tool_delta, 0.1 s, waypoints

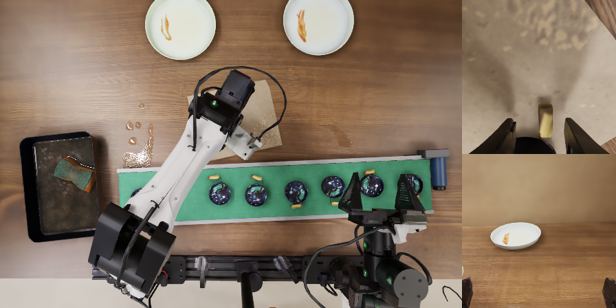R 297 563 -44, 4 5 100, 100 1 -4, 94. L -27 719 69, 0 100 1, -56 1 -83, 34. Camera 749, 0 100 1, 100 0 0

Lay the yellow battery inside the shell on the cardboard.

R500500500 L497503509497501497499
